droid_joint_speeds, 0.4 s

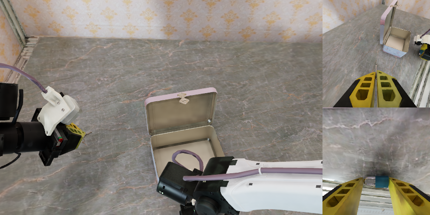R joints 66 90 46 -47 2 53, 100 -89 17, 2 -1 -100, 24 -97 2, 47. L joints -1 49 38 -38 34 32, 231 193 170, 50 -60 -62, -77 -64 0, 0. Camera -98 -19 697, 62 6 -78, 7 -100 -2

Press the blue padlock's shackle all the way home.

[0.02, -0.02, -0.05, 0.12, 0.13, 0.02, 0.51, 0.00, 0.00, 0.00, 0.00, 0.00, 0.00, 1.00]
